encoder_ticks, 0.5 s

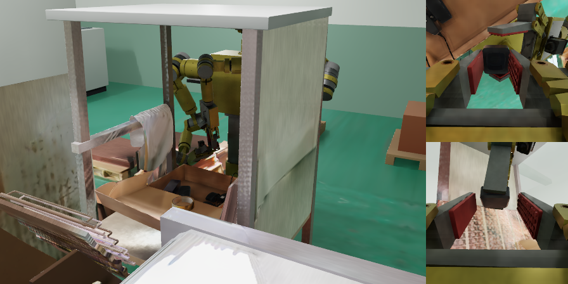R joints -111 107 -112 86 129 -57 37, 375 12 208, 52 65 55, 81 -59 -7, 50. L joints -41 114 -155 49 19 93 -28, 382 20 228, -28 -6 -96, -55 -81 21, 29. Camera 1910 835 863, -83 -44 -34, -47 88 0
782,3261,769,3022,3516,1395,2464,50,1585,3345,282,2603,2266,3102,1728,29

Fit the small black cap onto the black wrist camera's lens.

779,3252,759,3024,3526,1404,2459,52,1584,3346,283,2603,2265,3101,1729,0
